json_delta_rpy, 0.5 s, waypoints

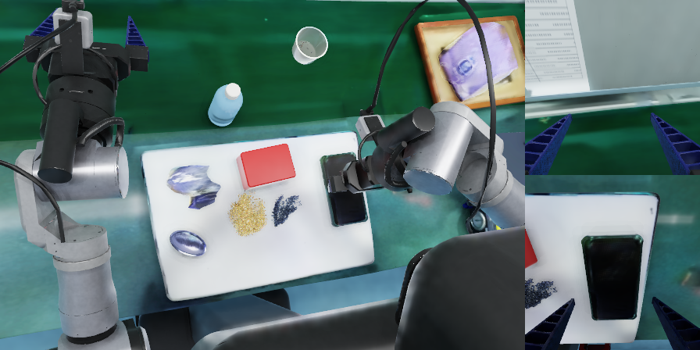R 240 -228 55, 1 0 -100, 3 -100 0, 99. L 532 227 176, 94 -13 -30, -13 -99 3, 103. Camera 168 185 850, 13 -27 -95, -13 -96 26

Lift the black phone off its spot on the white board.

{"right": {"position": {"x": -5.4, "y": 0.8, "z": -45.6}, "rotation": {"roll": 0.0, "pitch": 0.4, "yaw": 0.0}, "grip": 0.95}}
